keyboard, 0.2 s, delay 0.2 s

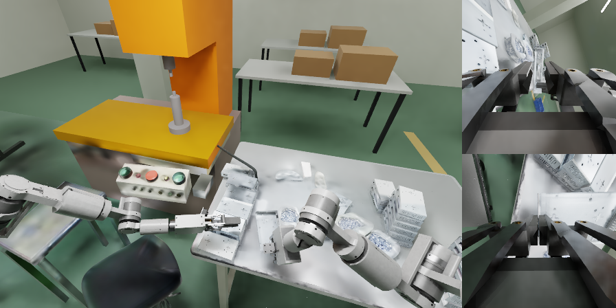R 142 708 387, -4 92 40, -8 -40 91, 2. L 13 657 466, 97 16 18, 22 -92 -33, 20. Base. Camera 828, 0 61 79, 100 0 0

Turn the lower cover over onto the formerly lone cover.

R> a7 r1 w3 x2 L> z2
